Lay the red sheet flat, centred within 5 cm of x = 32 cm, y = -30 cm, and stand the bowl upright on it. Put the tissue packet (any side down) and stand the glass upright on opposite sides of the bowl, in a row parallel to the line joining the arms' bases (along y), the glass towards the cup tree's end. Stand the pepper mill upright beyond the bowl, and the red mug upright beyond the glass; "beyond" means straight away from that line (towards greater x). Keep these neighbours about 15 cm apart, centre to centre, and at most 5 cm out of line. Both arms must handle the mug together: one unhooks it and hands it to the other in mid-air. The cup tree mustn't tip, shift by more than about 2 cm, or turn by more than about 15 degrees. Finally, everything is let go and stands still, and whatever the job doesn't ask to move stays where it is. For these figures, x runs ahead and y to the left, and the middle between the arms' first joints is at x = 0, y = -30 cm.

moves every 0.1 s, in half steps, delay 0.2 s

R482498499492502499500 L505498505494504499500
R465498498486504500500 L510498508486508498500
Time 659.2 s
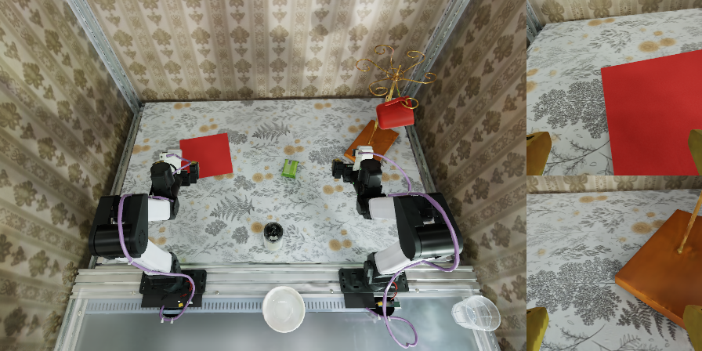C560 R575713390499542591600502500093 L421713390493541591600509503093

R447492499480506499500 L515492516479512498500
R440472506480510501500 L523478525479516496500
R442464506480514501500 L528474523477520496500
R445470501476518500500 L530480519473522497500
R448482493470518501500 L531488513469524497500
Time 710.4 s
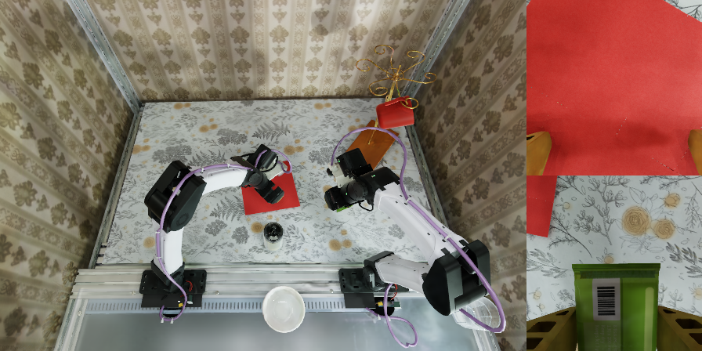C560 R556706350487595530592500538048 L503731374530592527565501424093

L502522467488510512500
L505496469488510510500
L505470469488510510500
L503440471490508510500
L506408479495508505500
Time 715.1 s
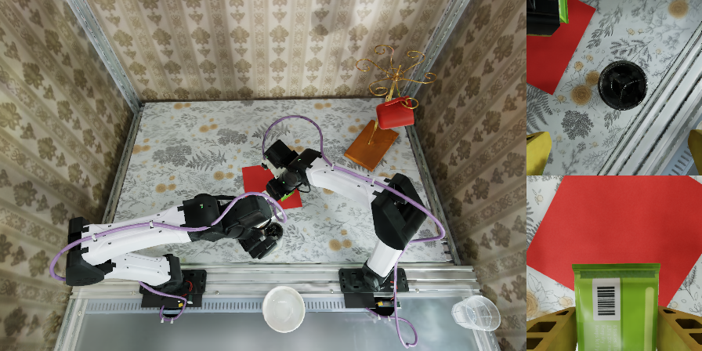C560 R509710361478594525577501564048 L496688317539589526559498419093

R417516512500484498500 L505528505511486494500
R420518508497482496500 L505528503511486494500
R423522503497480492500 L505528503511486494500
R425524501494480491500 L506520509509486494500
R426526497494478491500 L505514517509486494500
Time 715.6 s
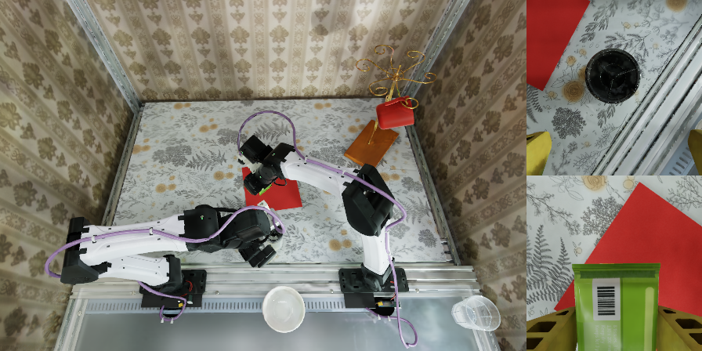C560 R490711367474593526572501570048 L496692313540588527559498419093

R432528494494478491500 L506508521509486494500
R434530493492478489500 L506510521510488496500
R435540491492478489500 L503510520508488499500
R439548488490480490500 L503512520508488499500
R460566479490482488500 L503510516508490499500
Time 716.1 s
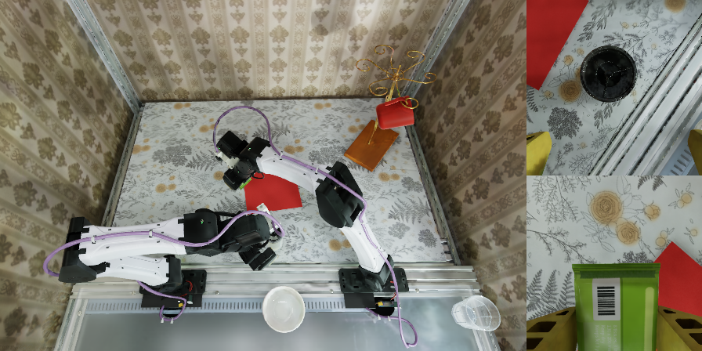C560 R472712373471592525564500577048 L496693312541587529560498420093

R476576476490484488500 L504508511506494499500
R495574472490488488500 L503504508
R498566476490490492500 L503502504
R499556480493492495500 L500504500
R499560480493492495500 L500506498
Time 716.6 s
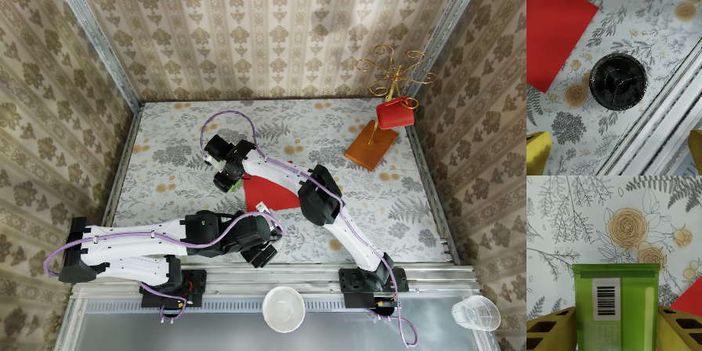C560 R465719374472593522560499580048 L497694314541585533564500423093

R500566478493494495500 L498506498
R500564478493494495500 L500506498
R500562478493494495500 L500504498
R501558480493494495500
R501558480493494495500
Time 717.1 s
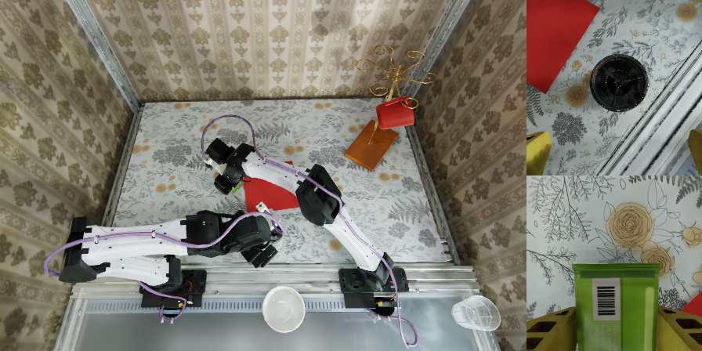C560 R465724374472593522559499581048 L497694315540585534564500423093

R502562477493494495500
R504560477493494493500
R504554477493494493500
R502544477493494493500
R502542477493494493500
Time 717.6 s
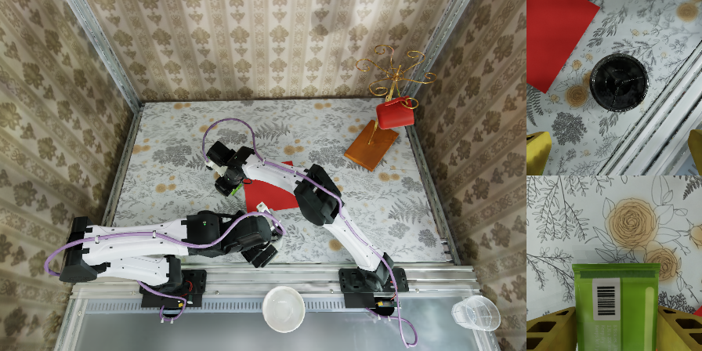C560 R465727374472593522559499581048 L497694315540585534564500423093

R502542477493494493500
R502542477493494493500
R502536479493494495500
R503526483495496497500
R503512491
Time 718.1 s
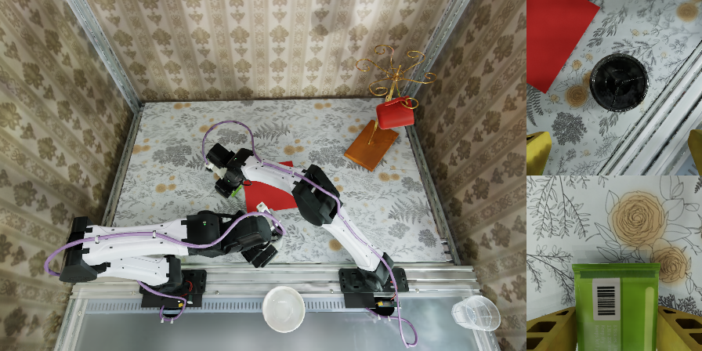C560 R465730373473594521558499581048 L497694315540585534564500423093

R503508493
R505508493
R505506493
R505508493
R507508493
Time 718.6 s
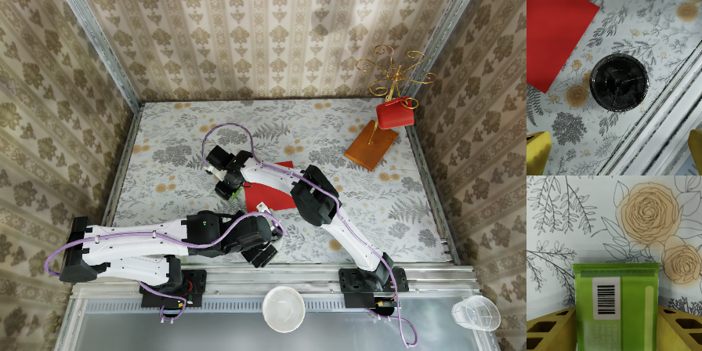C560 R464731372472594520557499582048 L497694315540585534564500423093

R507506493
R507508493
R507508493
R507508493
R507508493
R507508493497500496523 L509520507
R507508493497500496523 L517542513
R507508493495498497513 L526560520
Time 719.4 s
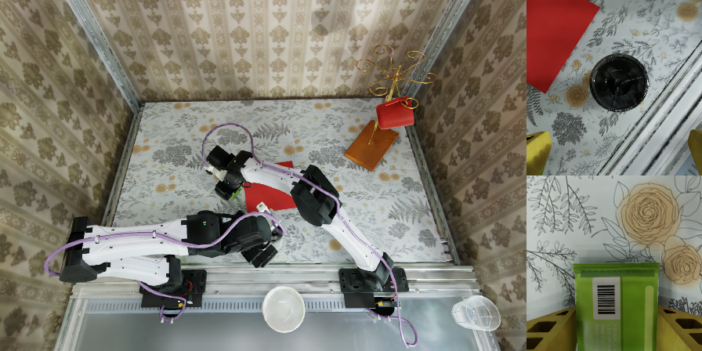C560 R464731372472594520557499582052 L497695315540585534564500423093

R509506492495500495500 L531562525
R509498492495500495500 L535546528501500494500
R509486492 L535534528502500489500
R514458489 L532522523502500489500
R524430484 L526516520503500491500
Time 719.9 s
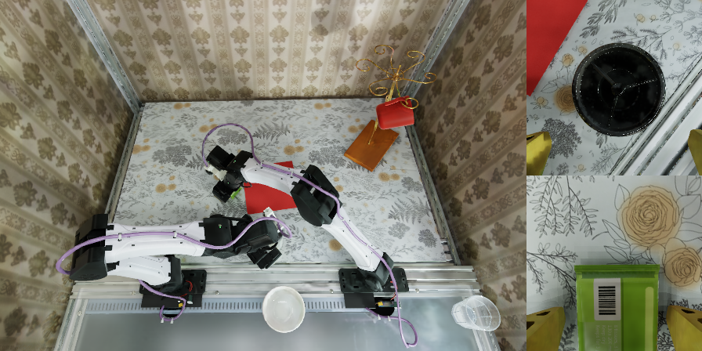C560 R464731372471594520557500582070 L499707316536587533564502423093

R528414483 L521510517501500494500
R542392485501512504500 L517512517501500494500
R548370494508522513500 L513514518
R544356507514528522500 L511516516
R541350525520542531500 L511516516
